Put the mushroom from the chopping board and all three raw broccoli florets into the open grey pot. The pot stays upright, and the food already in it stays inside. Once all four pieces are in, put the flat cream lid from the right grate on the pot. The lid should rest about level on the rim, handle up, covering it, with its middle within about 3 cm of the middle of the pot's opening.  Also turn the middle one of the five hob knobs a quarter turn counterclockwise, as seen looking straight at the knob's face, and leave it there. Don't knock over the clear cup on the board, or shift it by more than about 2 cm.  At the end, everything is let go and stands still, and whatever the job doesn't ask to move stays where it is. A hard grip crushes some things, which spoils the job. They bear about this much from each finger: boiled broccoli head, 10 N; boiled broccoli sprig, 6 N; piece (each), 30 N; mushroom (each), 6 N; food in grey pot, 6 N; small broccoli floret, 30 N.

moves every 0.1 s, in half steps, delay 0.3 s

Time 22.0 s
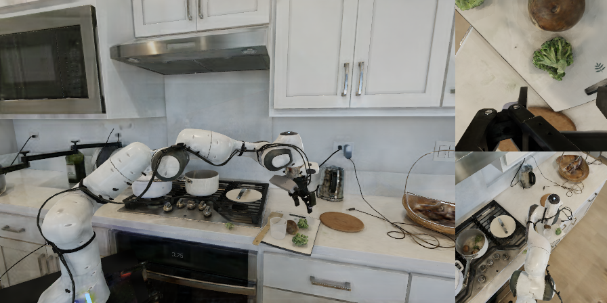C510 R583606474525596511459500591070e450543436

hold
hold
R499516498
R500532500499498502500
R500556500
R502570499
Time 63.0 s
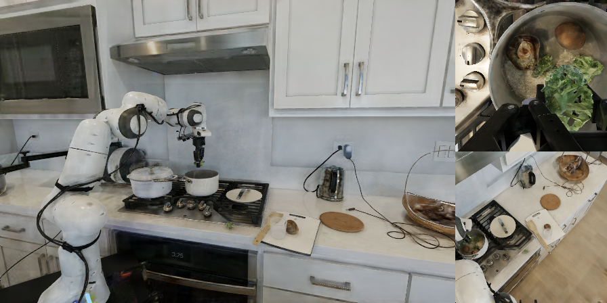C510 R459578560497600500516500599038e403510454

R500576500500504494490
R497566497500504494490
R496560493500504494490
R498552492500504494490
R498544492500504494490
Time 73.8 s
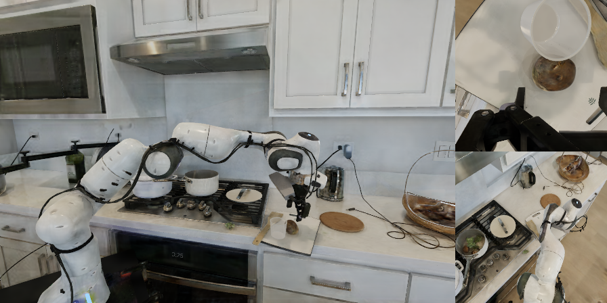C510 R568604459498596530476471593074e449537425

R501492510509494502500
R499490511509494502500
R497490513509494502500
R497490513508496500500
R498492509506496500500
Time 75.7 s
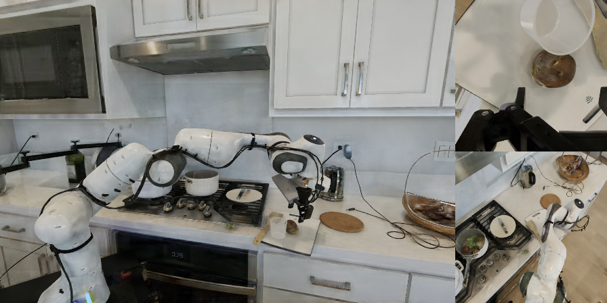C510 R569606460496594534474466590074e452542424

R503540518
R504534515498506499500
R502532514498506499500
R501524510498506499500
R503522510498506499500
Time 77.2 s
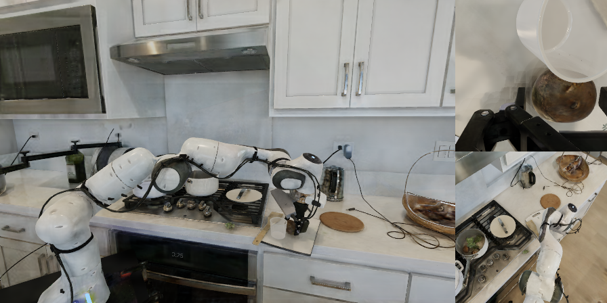C510 R567622466491594533474466590074e454548427

hold
R496502501
R494498500
R495494497
R497492495
R498494494
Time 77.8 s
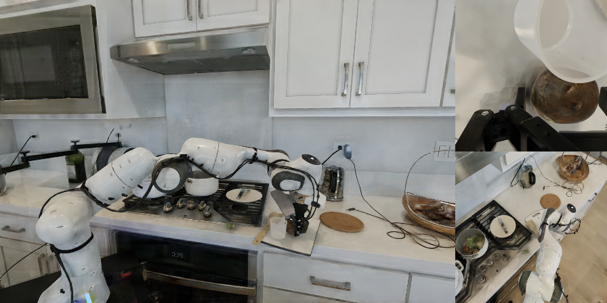C510 R568624467493594533476466591074e454548427

R498500494
R499504496
R499504498
hold
hold
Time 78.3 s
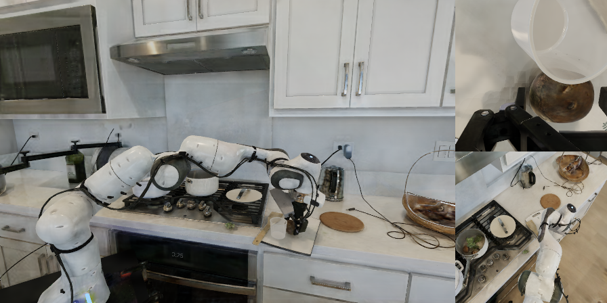C510 R567622466493594533477466591074e453546427

hold
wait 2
R504500499499498498486
R502500499499498498486
R502500499500498500488
hold
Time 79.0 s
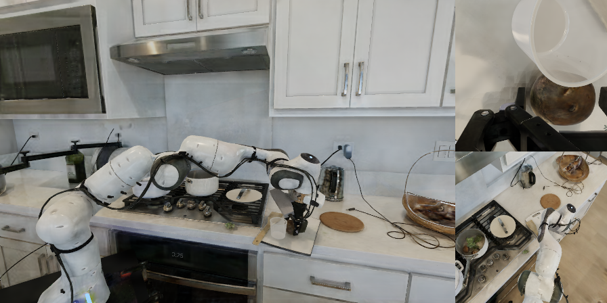C510 R567623466493594532477467591073e453546427

hold
hold
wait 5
R502488501
R504476501
R509458502501500498500
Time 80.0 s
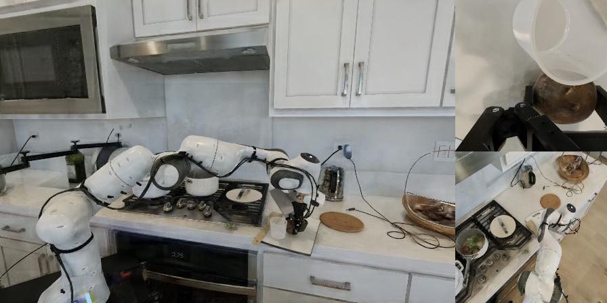C510 R567623466493594532476467591060e453546427

R513446503503502495500
R513444503502502493500
R509446502503502495500
R502462499
R498474499
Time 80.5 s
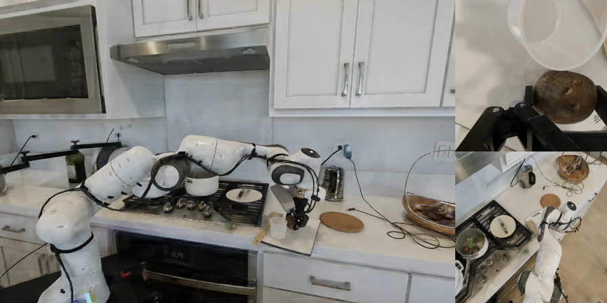C510 R569617467494594532474467591060e453546427

R495486497
R495492497
R495492497
R495492497
R495492497
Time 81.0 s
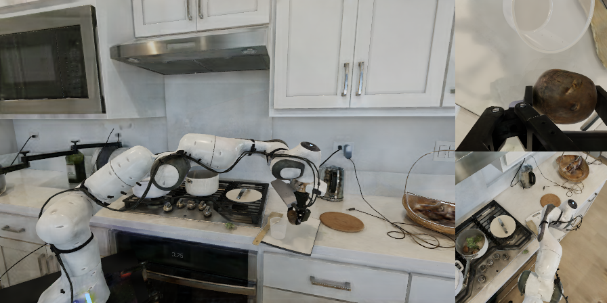C510 R570612467496594533473467590060e453546427

R496492499
R494494502
R495496503
R495500503
R495502503
R495504503
R496502501
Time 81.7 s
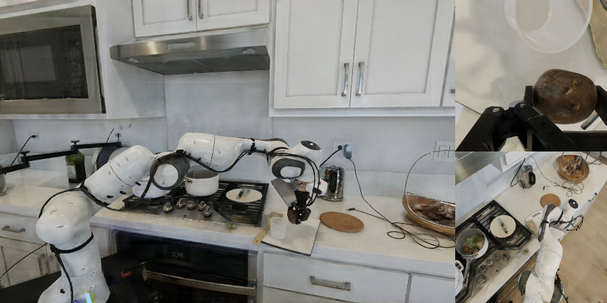C510 R570611467496594533474467591060e453545427

hold
hold
hold
hold
R504502501
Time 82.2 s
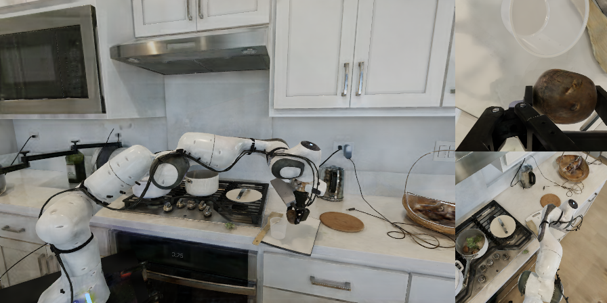C510 R569612467495594533474467591060e453545427

R504502501
R504502501
R504502501
R504502501
hold
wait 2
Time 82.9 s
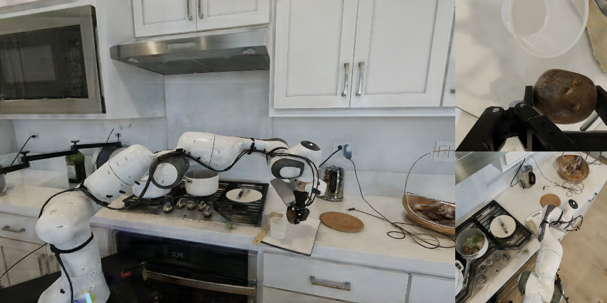C510 R569611467496594534475466591060e453544427

R501480502499500498500
R499458502501500496500
R479426520500506492500
R458402536498512492500
R432414554495518495500
R415434560491522498500
R405460557488526501500
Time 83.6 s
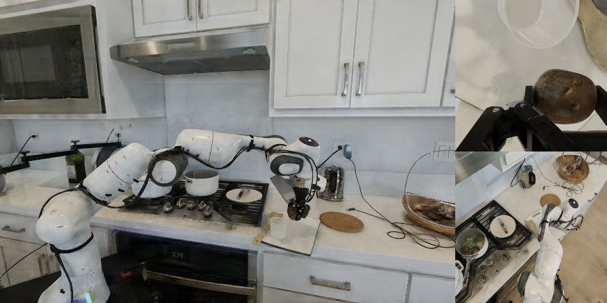C510 R570606469499594534475467591060e451541427

R422482533488522503500
R424490525488524503500
R428490524490526501500
R425486530489528499500
R436484523490524501500
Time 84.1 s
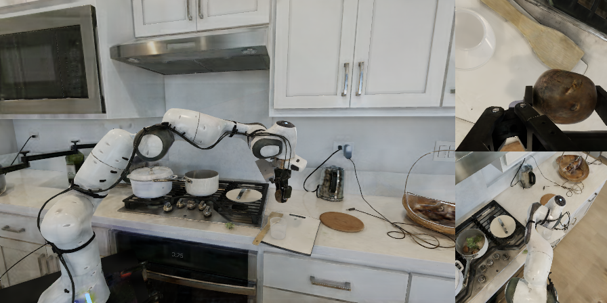C510 R558594482505595531485470594060e438523432

R433480528490524501500
R434478530489526499500
R431478535489530499500
R443482528491524498500
R442482530491524498500
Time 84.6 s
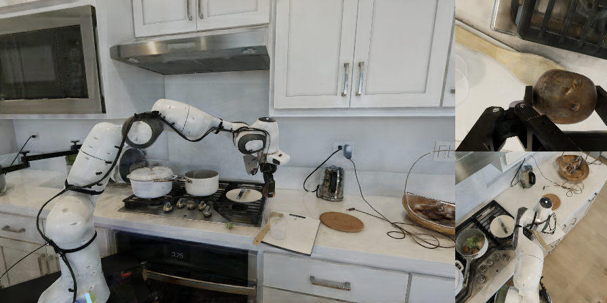C510 R546591492509596525499475597060e427514435

R441480528491526498500
R437478536491530498500
R448480529493524498500
R446478531493524498500
R446478531491526498500
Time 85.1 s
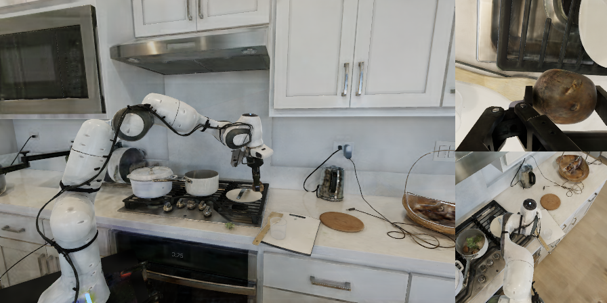C510 R535589501512597519511479597060e419509436

R441478536491530498500
R452480529491526498500
R449480532492526500500
R446478531490528501500
R439476535490530501500
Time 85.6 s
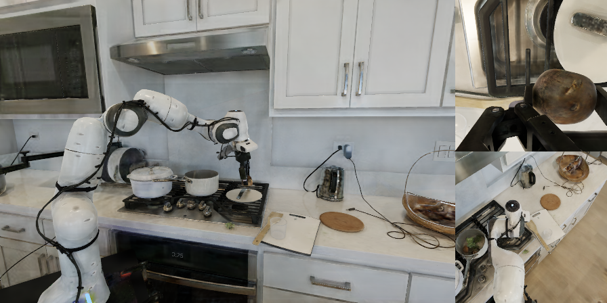C510 R523585511516598513524483595060e412506437

R451478526490524501500
R448478529490524501500
R446478531490528503500
R442474538488530501500
R455476533490526501500
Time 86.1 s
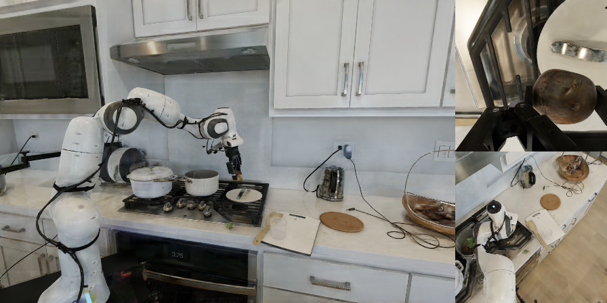C510 R511582521518598507538486592060e407504439

R454474537490526501500
R451474542490528501500
R447474548488530501500
R460478542490524501500
R459482548490526501500
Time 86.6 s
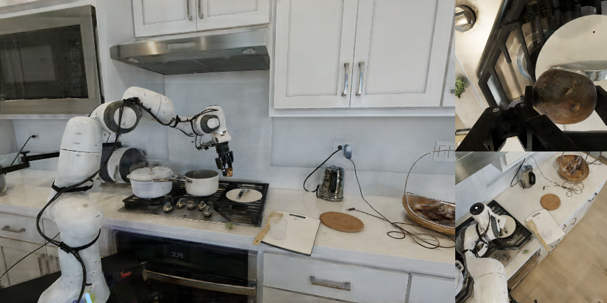C510 R501580528519598501549490586060e404504442

R460486550488528501500
R454486558487530499500
R464488551489524499500
R461490554489526499500
R459492555487528499500
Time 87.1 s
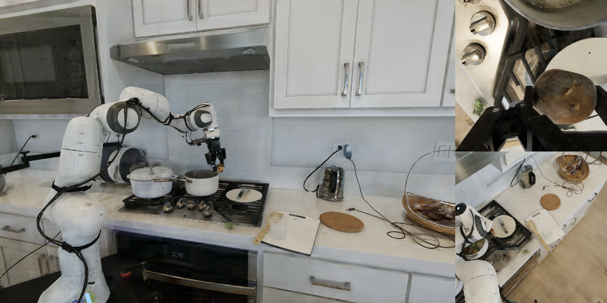C510 R487576538518598494563494578060e402505446

R452492561487530499500
R463494554489524499500
R461504556489526499500
R457512555487528499500
R451518557487530499500
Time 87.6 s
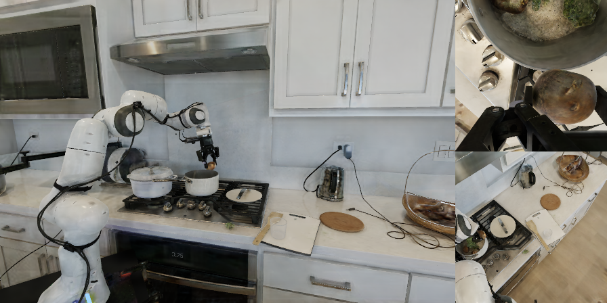C510 R476576547517598487572497569060e401509454

R466544544489522499500
R481568530494514500500
R499564513494508500500
R512568499498506499500
R518568491
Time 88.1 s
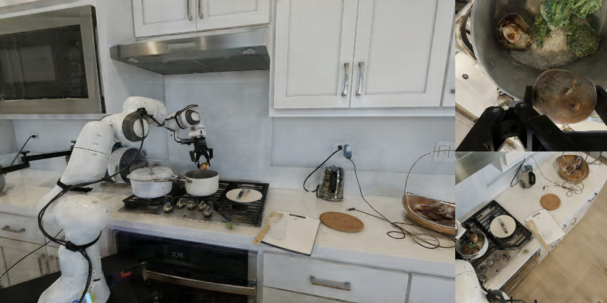C510 R467580555515597481580499560060e401514461

R519560487
R519554485
R517546485
R515538486
R513528488
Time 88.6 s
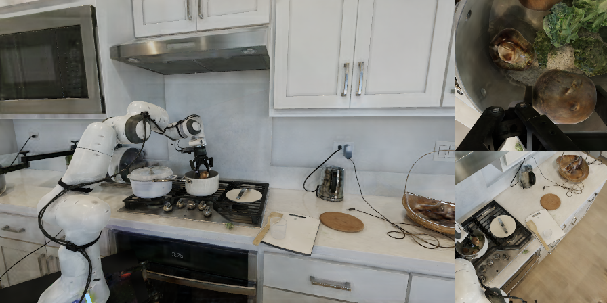C510 R467594555515597479581500559060e402516464

R513520488
R513516488
R513514488
R513514488
R513514488
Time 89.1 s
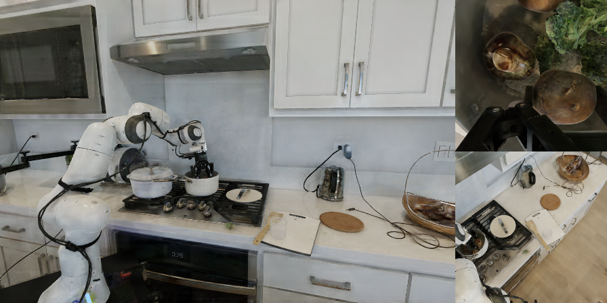C510 R468601554515597479581501559060e402516463

R514512490
R514506490499504498510
R512502492499504498510
R512498492499504498508
R513498494
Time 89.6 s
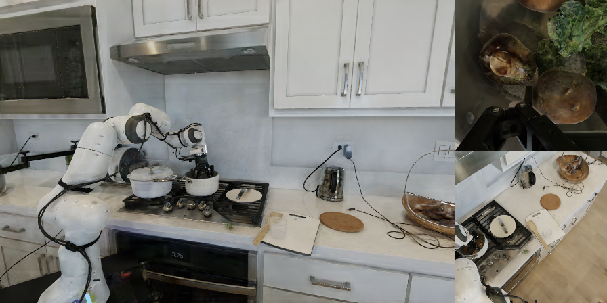C510 R468604553515597479581501559061e402516463

R513498494
R513498494
R511498495
R506498498
hold
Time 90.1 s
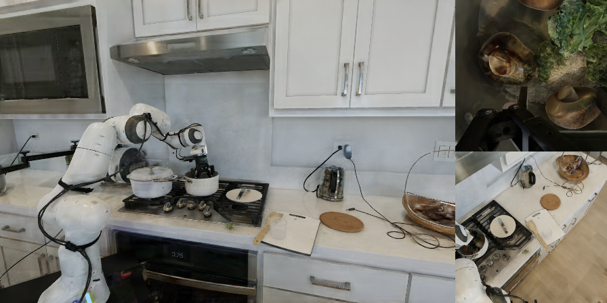C510 R469604553515597479581501558070e403516463

hold
hold
hold
hold
hold
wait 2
